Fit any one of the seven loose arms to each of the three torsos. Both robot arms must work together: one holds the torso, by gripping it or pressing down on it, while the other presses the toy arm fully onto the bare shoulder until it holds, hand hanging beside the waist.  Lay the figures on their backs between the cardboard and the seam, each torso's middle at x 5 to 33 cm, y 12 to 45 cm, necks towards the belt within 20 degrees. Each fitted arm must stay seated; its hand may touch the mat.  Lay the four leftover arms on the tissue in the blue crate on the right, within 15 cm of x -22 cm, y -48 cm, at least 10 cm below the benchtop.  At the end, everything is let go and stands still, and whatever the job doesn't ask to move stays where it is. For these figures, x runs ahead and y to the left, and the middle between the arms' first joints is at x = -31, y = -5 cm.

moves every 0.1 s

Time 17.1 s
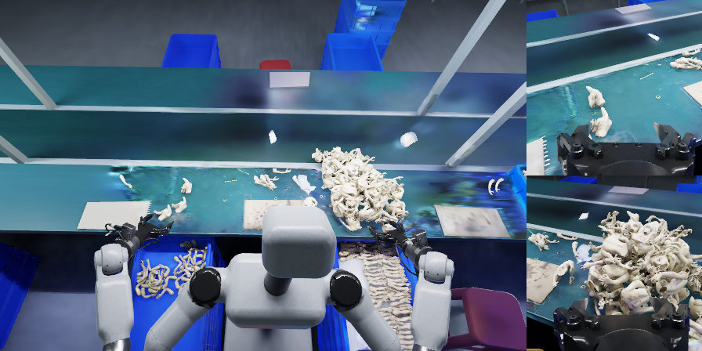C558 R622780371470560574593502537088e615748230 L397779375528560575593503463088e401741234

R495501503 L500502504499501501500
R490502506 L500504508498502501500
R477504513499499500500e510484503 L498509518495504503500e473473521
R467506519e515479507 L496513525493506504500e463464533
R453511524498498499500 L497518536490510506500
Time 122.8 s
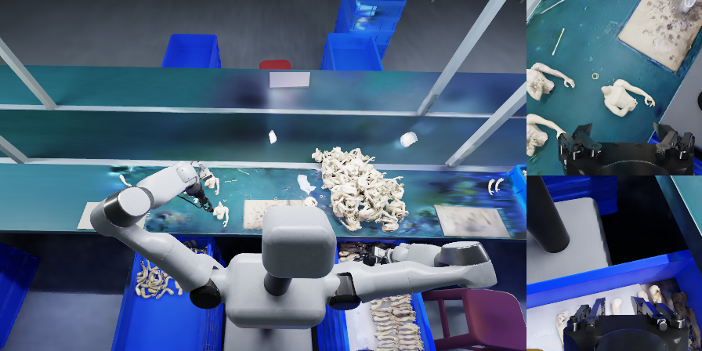C558 R607840340456589509521501598035e640689302 L439797398517598506552496415087e408663328

R499482499e488479507
R498493499
R499497500
hold
hold
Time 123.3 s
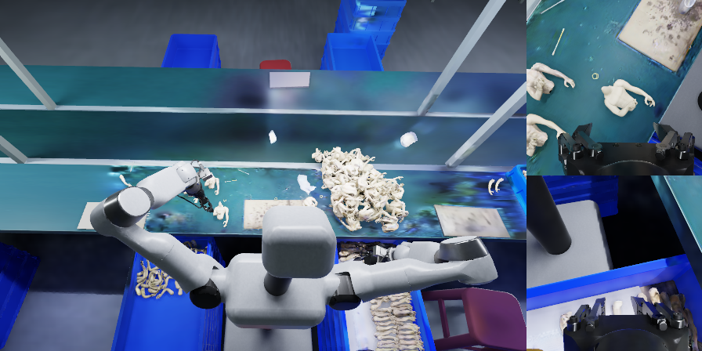C558 R607837340456589509521501598035e638684304 L439797398517598506552496415087e408663328

hold
hold
hold
hold
hold
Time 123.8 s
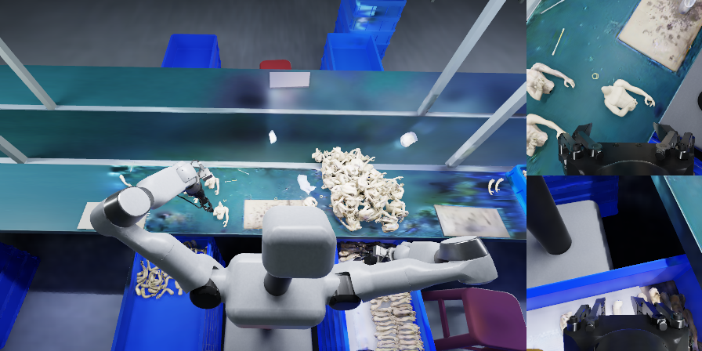C558 R607837340455589509521501598035e638684304 L439797398517598506552496415087e408663328

hold
hold
hold
hold
hold
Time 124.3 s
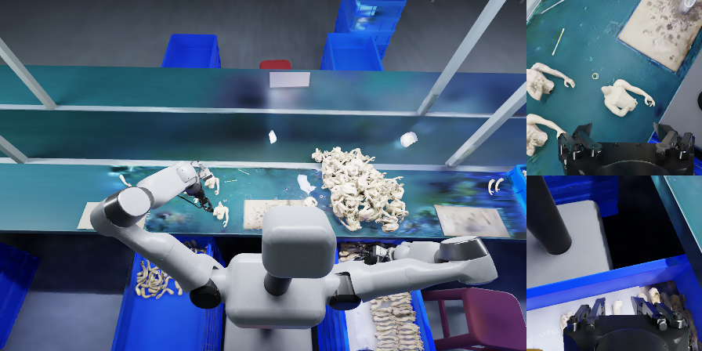C558 R607837340455589509521501598035e638684304 L439797398517598506552496415087e408663328

done
